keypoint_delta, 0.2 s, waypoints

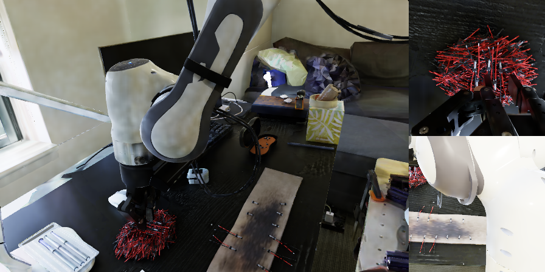R -150 436 484, -5 100 2, -39 0 -92, 26. Camera 497, -2 44 90, 100 5 0

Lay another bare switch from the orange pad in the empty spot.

R505489499500501500500501500
